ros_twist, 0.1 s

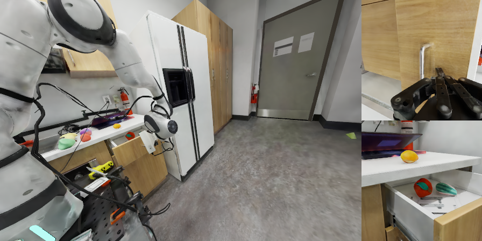R 443 247 117, -7 89 -46, -4 45 89, 1. Camera 193 -447 452, 62 72 -31, 72 -68 -15

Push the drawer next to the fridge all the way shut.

twist: {linear: {x: -0.011, y: 0.139, z: 0.001}, angular: {x: 0.00, y: 0.00, z: 0.00}}
gripper: {position: 0.000}
